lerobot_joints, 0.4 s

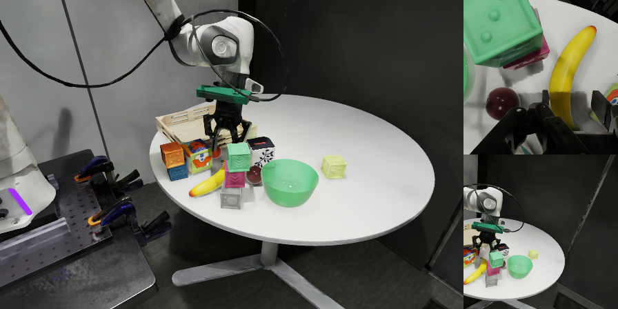R joints 0 27 -7 -121 -12 132 -32, 497 -101 103, -28 -17 -95, -57 82 2, 52. Camera 119 -682 521, 49 69 -53, 82 -57 0
{"j1.pos": -0.3, "j2.pos": 26.8, "j3.pos": -6.9, "j4.pos": -121.2, "j5.pos": -11.6, "j6.pos": 131.8, "j7.pos": -32.1, "grip.pos": 59}

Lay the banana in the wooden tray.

{"j1.pos": -0.6, "j2.pos": 29.8, "j3.pos": -6.8, "j4.pos": -120.6, "j5.pos": -11.9, "j6.pos": 134.0, "j7.pos": -31.8, "grip.pos": 59}
